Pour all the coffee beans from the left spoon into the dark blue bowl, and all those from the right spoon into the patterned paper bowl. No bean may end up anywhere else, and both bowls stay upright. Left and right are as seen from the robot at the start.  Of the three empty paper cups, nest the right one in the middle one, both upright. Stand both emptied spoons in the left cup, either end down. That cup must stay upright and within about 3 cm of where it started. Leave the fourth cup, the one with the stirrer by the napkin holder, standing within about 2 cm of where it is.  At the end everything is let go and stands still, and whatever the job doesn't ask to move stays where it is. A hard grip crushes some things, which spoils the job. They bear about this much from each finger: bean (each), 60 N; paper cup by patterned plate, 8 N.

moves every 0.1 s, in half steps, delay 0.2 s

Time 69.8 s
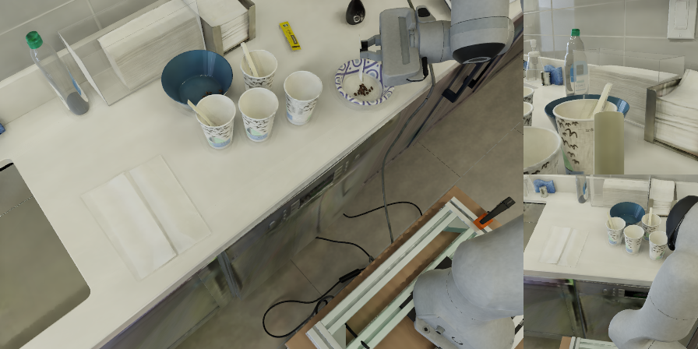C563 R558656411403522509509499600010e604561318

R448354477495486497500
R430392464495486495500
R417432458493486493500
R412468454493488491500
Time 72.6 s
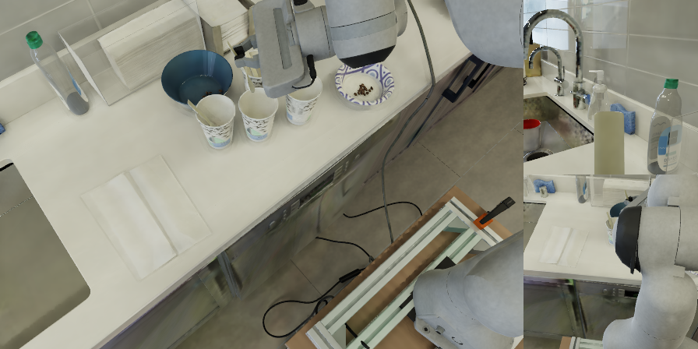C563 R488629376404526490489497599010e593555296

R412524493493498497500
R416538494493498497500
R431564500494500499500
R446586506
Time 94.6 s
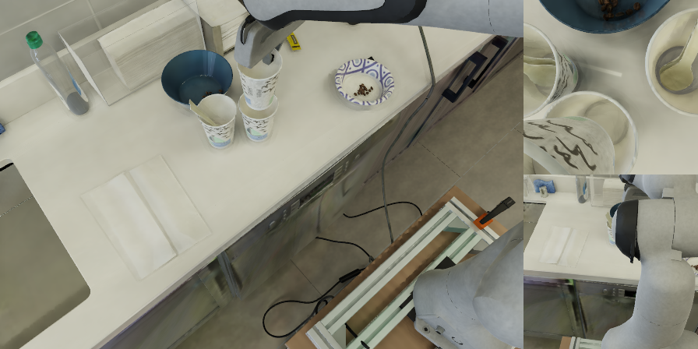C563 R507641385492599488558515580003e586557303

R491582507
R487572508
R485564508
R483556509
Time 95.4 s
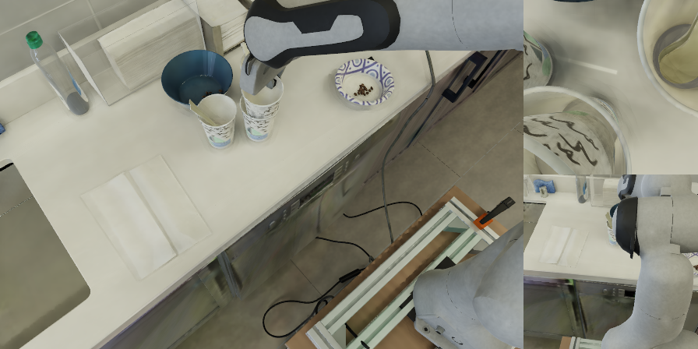C563 R509659385493599489558513580003e582559306

R481532505
R482534505
R482534505
R483528507
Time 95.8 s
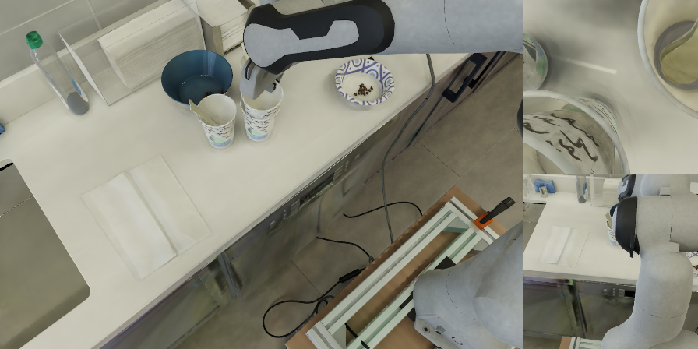C563 R509661385493599489558513580003e582560307

R483522507
R481516507
R481514507
R481512507
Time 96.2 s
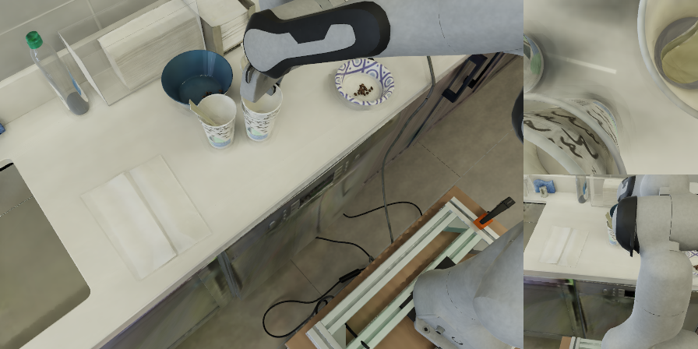C563 R509663385493599489558513580003e581560307

R485512506
R489510508
R493504507
R495498507
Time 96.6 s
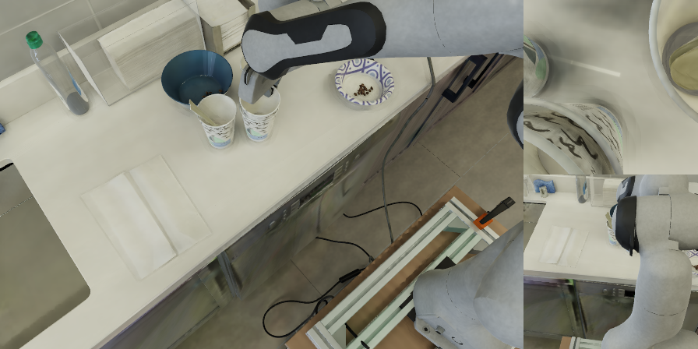C563 R507665385491599488558514580003e580561308

R495496507
R498496502
R500496500
hold
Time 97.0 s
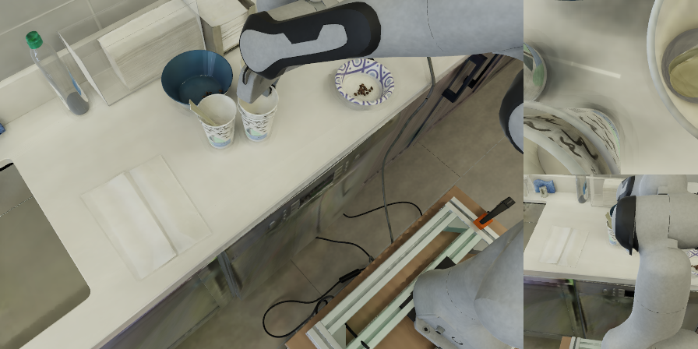C563 R506665386491599489557514581003e579561309

hold
hold
hold
hold
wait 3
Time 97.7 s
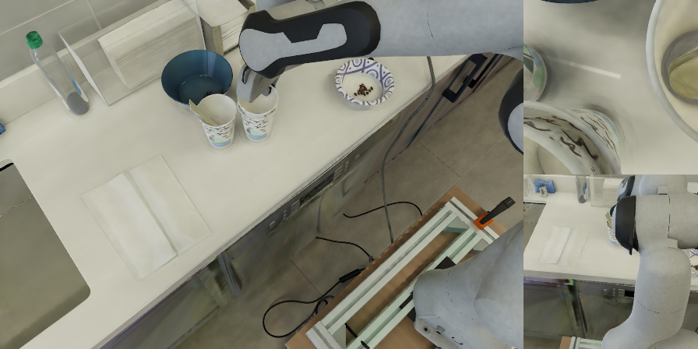C563 R506665386491599488557515581003e579561309

R500498500500500498520
R500498500500500500520
R500500500502500500509
hold
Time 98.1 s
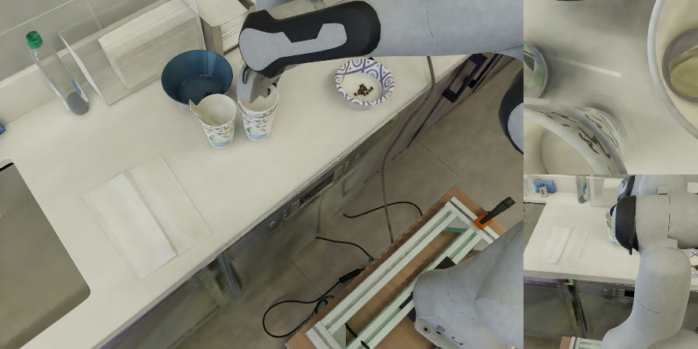C563 R506665386491599488557515581019e579561309

hold
hold
hold
hold
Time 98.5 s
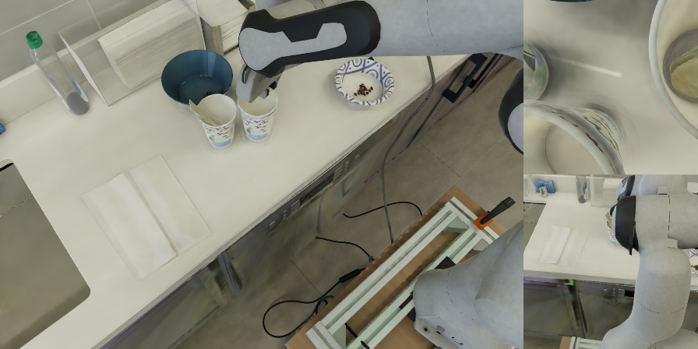C563 R506665386491599488557515581020e579561308

R497488494504500497500
R494474489507500495500
R496434476515500490500
R503394463520502485500
R530368445518502487500
R559360433515502490500
R571384437509504493500
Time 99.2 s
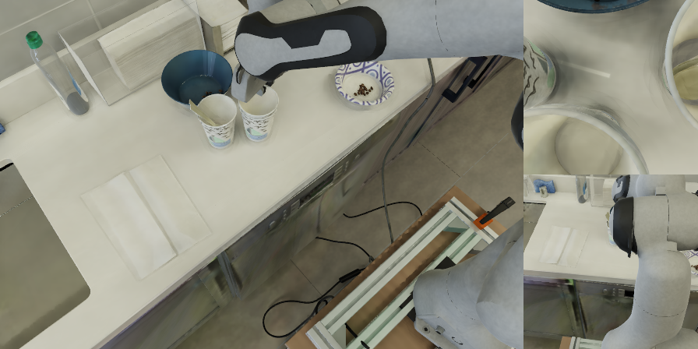C563 R504658383495600494557508582020e581559305

R576414442507504493500
R561456459505504495500
R540486472503504495500
R526502482503504495500
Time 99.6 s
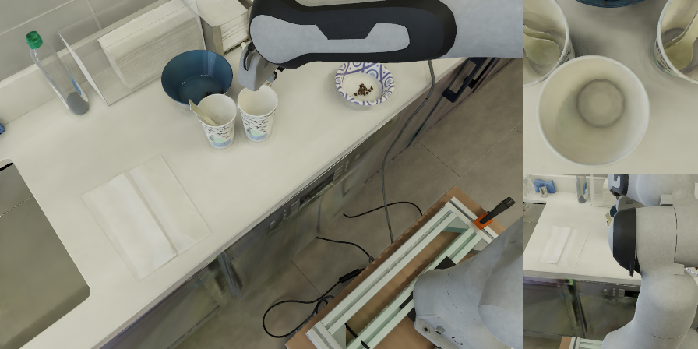C563 R511638376497600499557503582020e592554295

R518508487503502493500
R515506490503502493500
R513502490503502495500
R511500492
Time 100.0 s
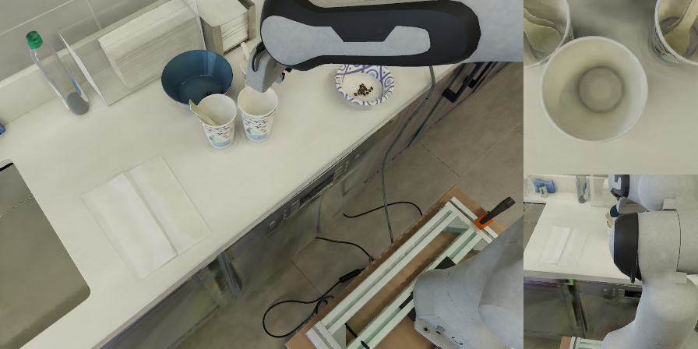C563 R513638375498600499557502582020e594554292

R509498493
R505496495
R503496495
hold
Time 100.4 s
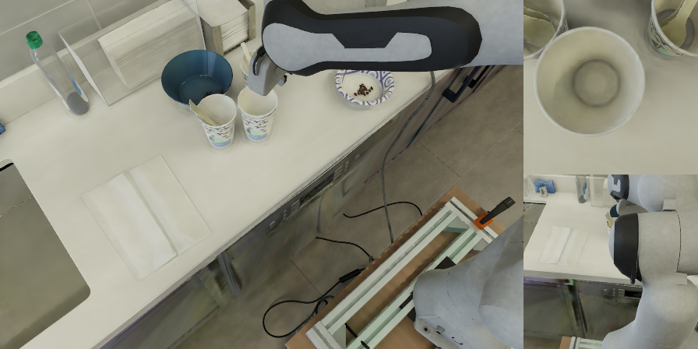C563 R514639374500600500558500582020e595553292

hold
hold
R496502503
R496502503
